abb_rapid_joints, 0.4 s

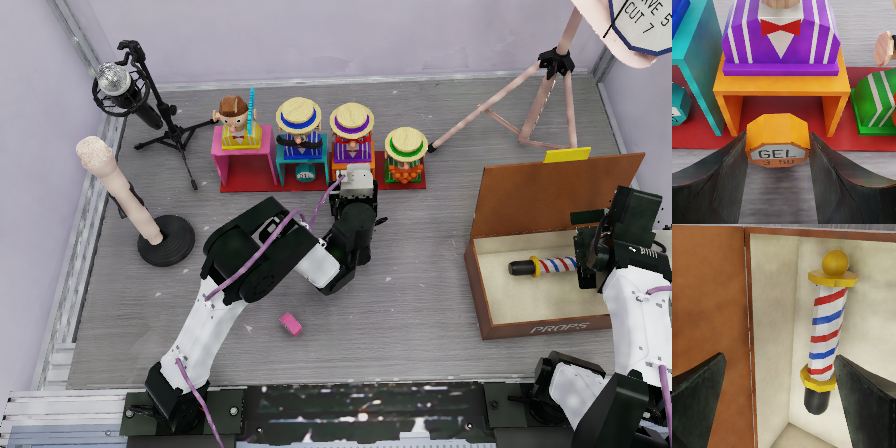R joints -21 57 35 -29 8 66, 252 -392 109, 52 -35 -78, -85 -11 -52, 77. L joints -48 132 59 67 -48 -5, 433 5 47, 100 -1 -8, -1 -100 0, 40. Camera -167 13 957, 49 3 -87, -2 -100 -4
T_ROB_R: MoveAbsJ [-20.5,56.7,34.5,-29.4,8.3,66.4], vmax, fine, tool0;
T_ROB_R: g_MoveTo 76.9;
T_ROB_L: MoveAbsJ [-48.4,131.9,59.3,67.3,-47.9,-4.8], vmax, fine, tool0;
T_ROB_L: g_MoveTo 39.9;

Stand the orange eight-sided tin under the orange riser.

T_ROB_R: g_MoveTo 77.6;
T_ROB_L: MoveAbsJ [-47.1,134.3,63.6,67.5,-47.9,-4.5], vmax, fine, tool0;
T_ROB_L: g_MoveTo 0.0;
